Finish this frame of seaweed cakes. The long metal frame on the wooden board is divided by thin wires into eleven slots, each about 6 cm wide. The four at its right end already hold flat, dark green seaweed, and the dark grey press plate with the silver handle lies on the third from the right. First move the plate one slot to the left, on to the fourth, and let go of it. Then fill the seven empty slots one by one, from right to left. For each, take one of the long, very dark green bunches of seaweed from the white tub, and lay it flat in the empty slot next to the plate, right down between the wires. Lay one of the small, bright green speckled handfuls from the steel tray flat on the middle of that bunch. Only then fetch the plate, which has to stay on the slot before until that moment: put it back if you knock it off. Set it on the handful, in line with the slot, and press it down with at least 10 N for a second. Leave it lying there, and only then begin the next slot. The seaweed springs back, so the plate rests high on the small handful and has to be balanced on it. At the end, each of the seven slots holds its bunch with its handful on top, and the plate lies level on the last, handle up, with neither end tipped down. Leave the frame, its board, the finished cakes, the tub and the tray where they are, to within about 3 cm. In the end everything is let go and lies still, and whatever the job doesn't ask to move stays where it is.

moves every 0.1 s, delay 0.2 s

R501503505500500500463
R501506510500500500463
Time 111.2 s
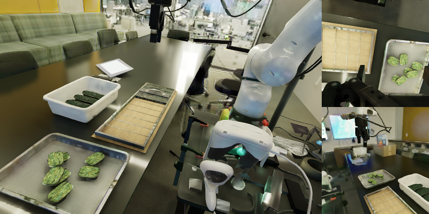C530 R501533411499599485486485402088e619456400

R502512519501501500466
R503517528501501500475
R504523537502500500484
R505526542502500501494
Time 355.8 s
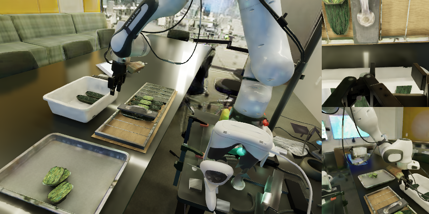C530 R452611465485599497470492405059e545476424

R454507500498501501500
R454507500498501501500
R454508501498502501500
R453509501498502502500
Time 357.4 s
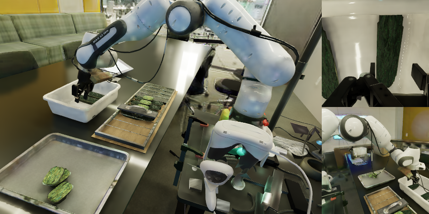C530 R410625461475597493468485406059e525509427

R497515501
R497515501
R498515501
R498514501
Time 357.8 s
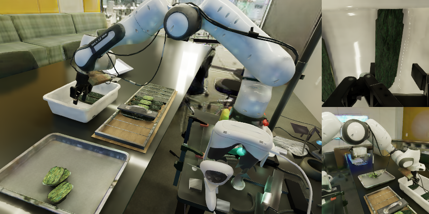C530 R408628460475597493468485406059e523513427

R500511502
R501509502
R503506503
R504505502
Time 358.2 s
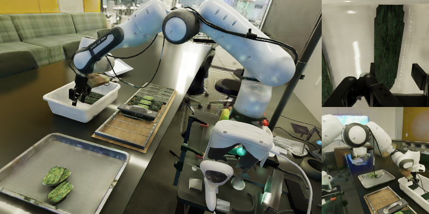C530 R407630460475597493468485406059e523516427

R504505502
R505505502
R504505503
R503504504
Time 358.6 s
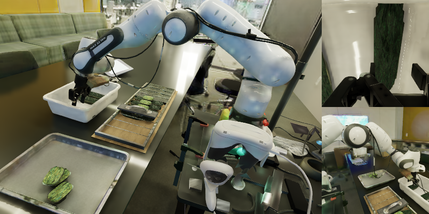C530 R406631460476597493468485406059e522517428

R502502504
R502501504
R501500503
hold
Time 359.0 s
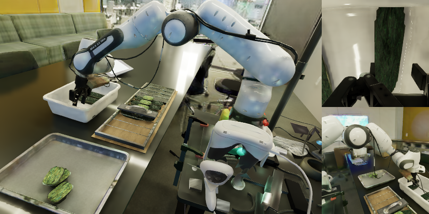C530 R407632460477597492467485407059e522517428

hold
hold
hold
hold
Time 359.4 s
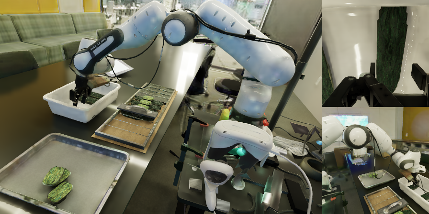C530 R407632461477597493468485407059e522517428

R500506499
R500512498500499500500
R499520497
R498524496
R496524496500498501500
R494517497
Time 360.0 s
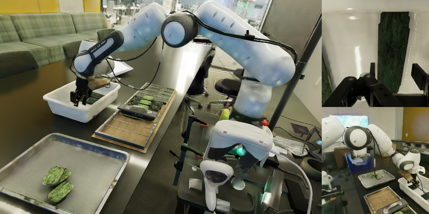C530 R408635460478597493468486406059e522519428

R493513498501498502500
R493510498501499503500
R493509498501499503500
R494509498
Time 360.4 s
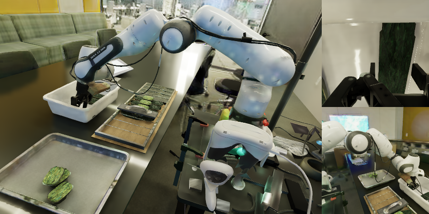C530 R408641459479598492468486406059e521524428

R494510498
R494510498
R494509498
R494506498
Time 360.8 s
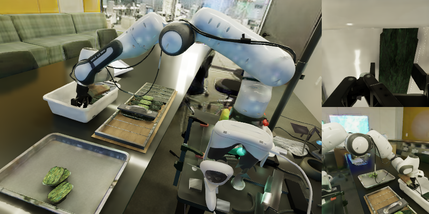C530 R408644459479597492468486406059e521526428

R494503499
R494501499
R495501499
R495501499
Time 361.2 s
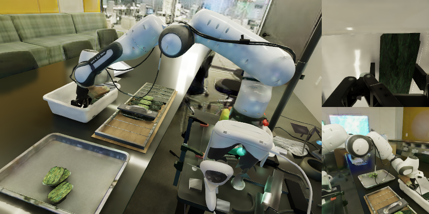C530 R408645459479597492468486406059e521528428

R495501499
R496501499
R498501499
hold
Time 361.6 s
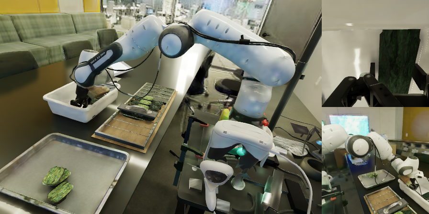C530 R407645459478597493468486406059e521528428

hold
hold
hold
R501501499499499500460
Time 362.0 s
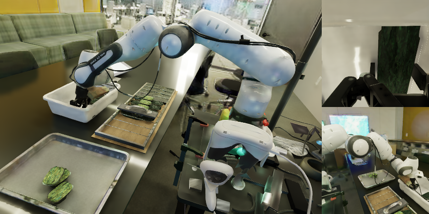C530 R407645459477597493469486406059e521528428

R501501499499499500460
R502499499499500500460
R503499498499500499460
R503499498499500499460
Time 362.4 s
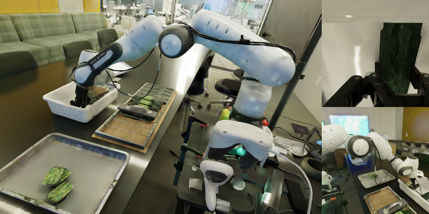C530 R406645459476597494469486406046e521528428

R503499497499500499460
R503492498499500499460
R504484499499500499460
R505470501
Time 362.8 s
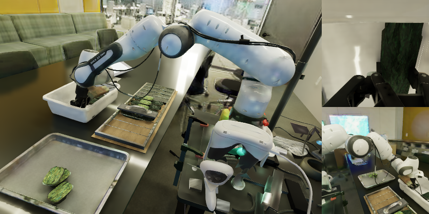C530 R406645459476597494469486406042e521528428

R506456503
R508440505
R513429506
R518424507498499496490
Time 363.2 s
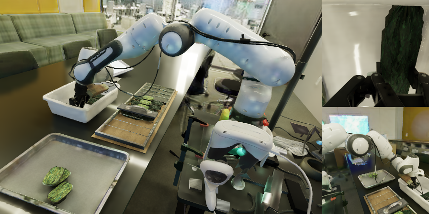C530 R404640460474596494469486406042e521525428

R522423507498499496490
R531430505499500496490
R539438503500500495490
R551456497500500495490
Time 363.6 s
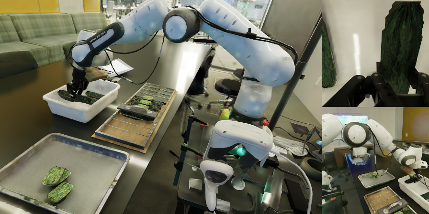C530 R403620463473596494470485406042e524513428

R560470492500499495490
R566482489501499495490
R568489488502500496490
R568492487502500497490
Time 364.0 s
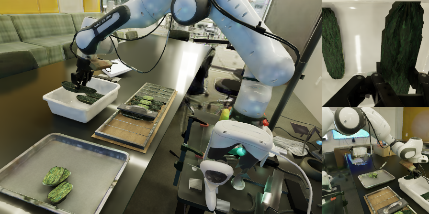C530 R411610463475597494470487406042e529499427

R567492486502500498490
R567490486502500498490
R566489486502500498490
R565488486502500498490
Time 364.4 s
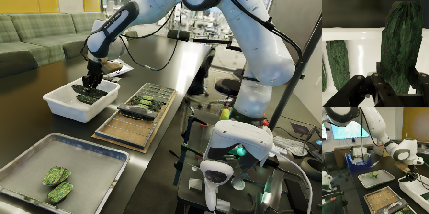C530 R426611461477597496470489405042e534489425

R564488486502500499490
R563488487503500499490
R563488488
R562489488
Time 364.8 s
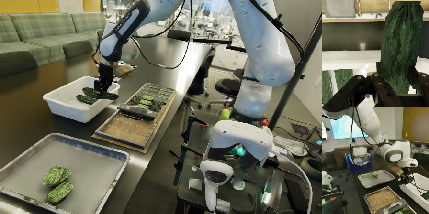C530 R438612458478598498471491405042e540481423

R562490488502501499490
R560493488502501499490
R558497488503501500490
R555502489
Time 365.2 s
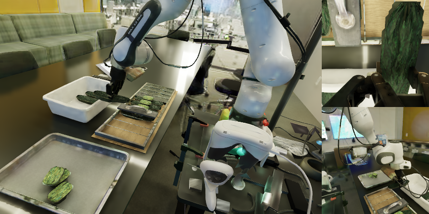C530 R455614454479598500471494404042e547474421

R553507490503500500490
R547511491
R539511492
R531508493501501500490
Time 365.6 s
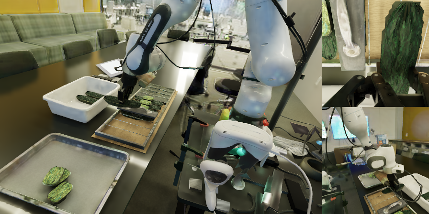C530 R469618452480598504472498404042e550471420

R521502497
R517502499
R514502499
R513503499
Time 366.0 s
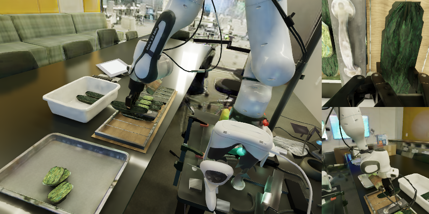C530 R477623449481598505473500404042e550471420

R512504500
R512504502
R511503502
R511503502
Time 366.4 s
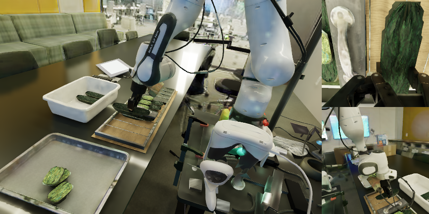C530 R480625448481598505473500404042e550471420

R510502502
R508500502
R506498502
R505497503
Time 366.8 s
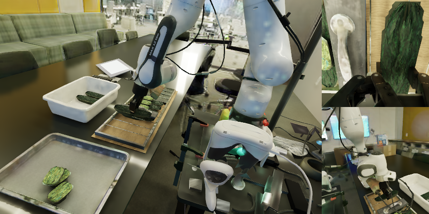C530 R482627448481598505473500404042e549472422

R504496503
R504495503
R504495503
R504495502
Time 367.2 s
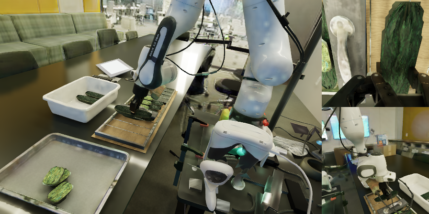C530 R482628448481598505473500404042e549472422

R503495501
R502495500
R502495499
R501496499
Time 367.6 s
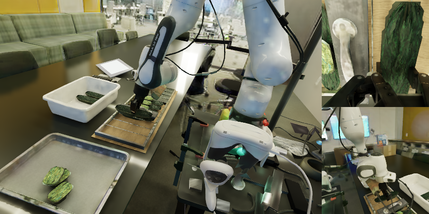C530 R483628449481598505471499404042e549472423

R501497499
hold
hold
hold
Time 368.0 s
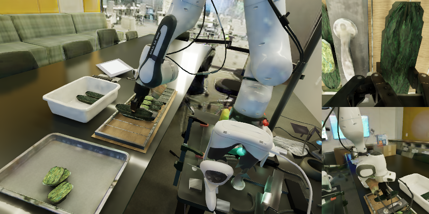C530 R483627449480598505471499404042e550471422

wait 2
R499511500501500500490
R498519500
R498525501
R497524502
R495524503
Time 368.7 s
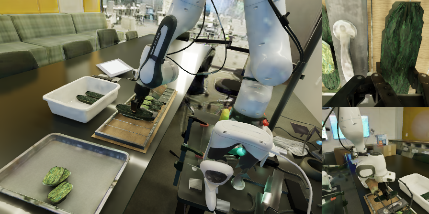C530 R483628448480598505472499404042e550472422

R492522504501499501490
R491521505
R490520505
R491520505
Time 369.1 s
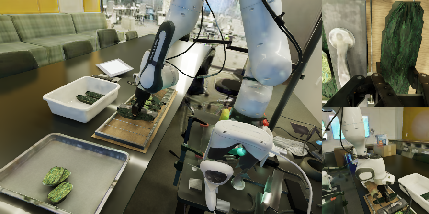C530 R484632448481598505472500404042e547475424

R491519504
R491519503
R491517503
R492514503
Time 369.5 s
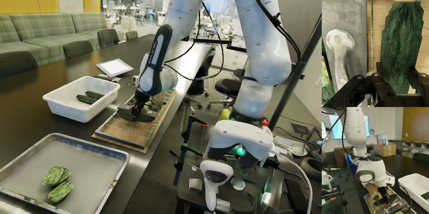C530 R484635449481598505472500404042e545477426

R492512504
R492510504
R493509503
R493508503
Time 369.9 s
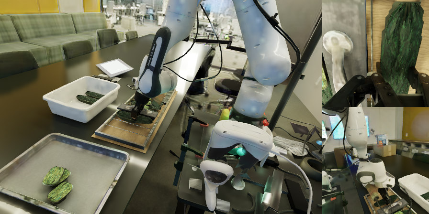C530 R484637449481598505472500404042e543479427

R493508503
R494508502
R496507502
R498504501
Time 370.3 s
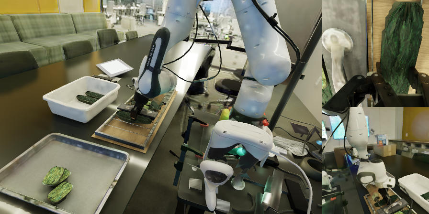C530 R483638449480598506472500404042e543479427

hold
hold
R500498499
R500498499
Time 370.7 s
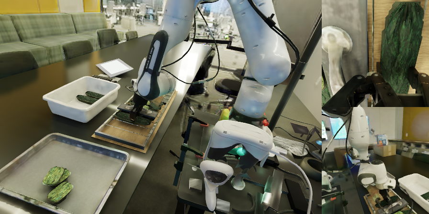C530 R482640450480598506473500404042e541481428

R501498499
R501498499
R501498499
R501498499
R501498499
R501498499
R501498499
R501498499
R501498499
R501498499
R501498499
R502499499
R502499499
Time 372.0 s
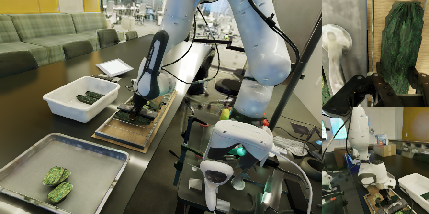C530 R482640450480598506472500404042e541481428

R502500499
R501499499500500500514
R501499500500500500507
R500499500500500500507
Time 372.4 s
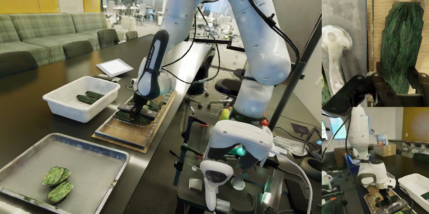C530 R482639449480598506472500404042e541481428

hold
R500493499
R500487498
R499474495
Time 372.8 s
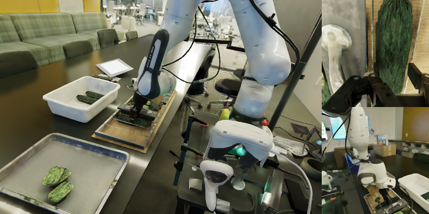C530 R482639449479598506472500404048e542481428

R499464492
R496459485499499498500
R494457478
R489467470499498497500
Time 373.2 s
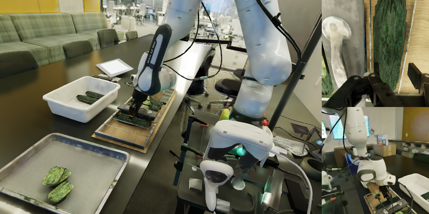C530 R480632448479598506473500404048e545476424

R485478464500498497500
R482491462500497497500
R480500463500497497500
R477504465500497497500
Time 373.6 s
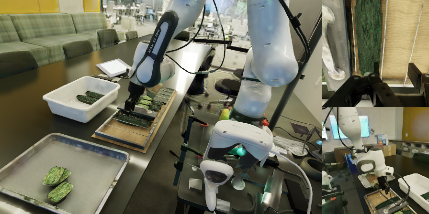C530 R477622439480598505475500403048e551469415

R473505468500497496500
R471507469501497496500
R469509469501497496500
R468511468501497497500
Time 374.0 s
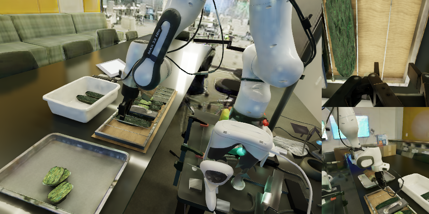C530 R473621427482598503477499403048e551469408

R467512468501497497500
R467513468501497497500
R467513469501497496500
R467513468501497496500
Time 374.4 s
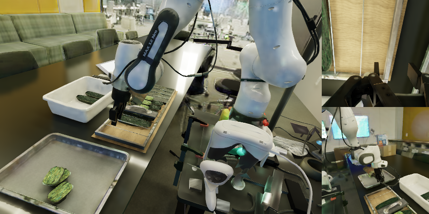C530 R465620414485599502481499402048e548471402

R466513468502497496500
R466513467502497497500
R466513467502497497500
R466514466501497497500
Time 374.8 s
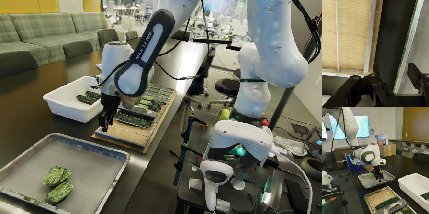C530 R458621403487599501484499401048e545474397

R466514466501497497500
R466514466501497497500
R466514464501496496500
R466515463501496496500
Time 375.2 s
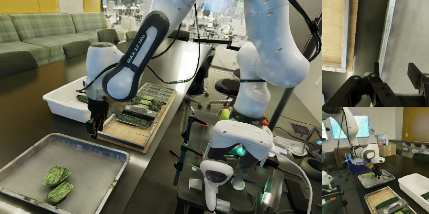C530 R451621392490599500486499401048e542478392

R466515462501496497500
R466516461501497497500
R467516460501497497500
R467516460501496497500
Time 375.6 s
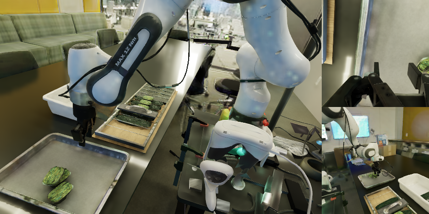C530 R445621382492600500489499401048e539482389

R467517459501496497500
R474516471501497497500
R475517473501497497500
R477516476501497497500
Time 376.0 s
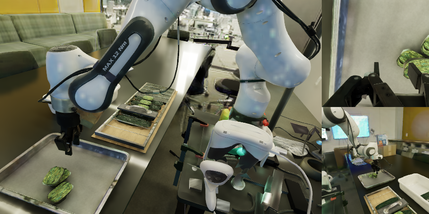C530 R438622371494600500492499400048e536487385

R478516475501497498500
R483515480
R485515481
R487515483500498498500
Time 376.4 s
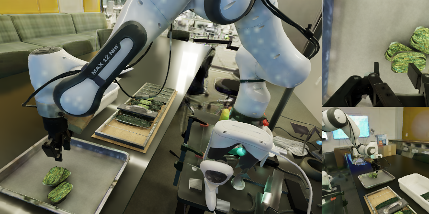C530 R432622363496600500494500400048e533493382

R488514484
R488514485
R489514486
R490515486
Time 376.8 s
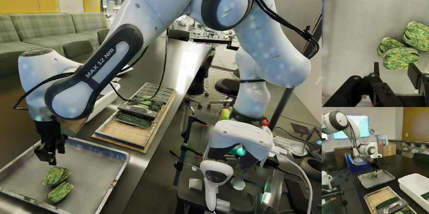C530 R429623359497600500495500400048e531496381

R491515486501498498500
R492515487
R493514489
R495514491
